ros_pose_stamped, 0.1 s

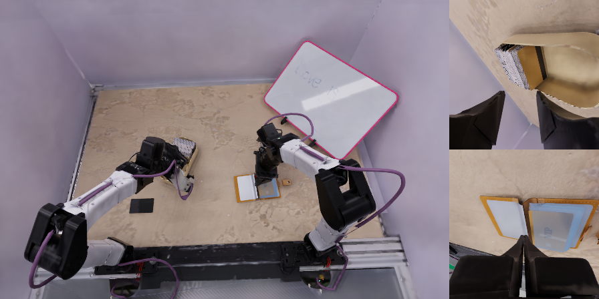R 251 -145 40, 5 27 -96, -7 -96 -27, 0. L 347 156 95, 51 -39 -77, -55 54 -64, 50. Camera -86 -27 938, 47 0 -88, -4 -100 -2
right_pose: {position: {x: 0.2509, y: -0.1449, z: 0.0400}, orientation: {x: -0.989, y: 0.039, z: -0.021, w: 0.138}}
right_gripper: {position: 0.0000}
left_pose: {position: {x: 0.3471, y: 0.1564, z: 0.0946}, orientation: {x: -0.375, y: 0.862, z: -0.300, w: 0.165}}
left_gripper: {position: 0.0500}

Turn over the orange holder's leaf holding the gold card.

right_pose: {position: {x: 0.2571, y: -0.1441, z: 0.0610}, orientation: {x: -0.988, y: 0.037, z: -0.037, w: 0.145}}
left_pose: {position: {x: 0.3471, y: 0.1563, z: 0.0946}, orientation: {x: -0.375, y: 0.862, z: -0.300, w: 0.165}}
left_gripper: {position: 0.0502}
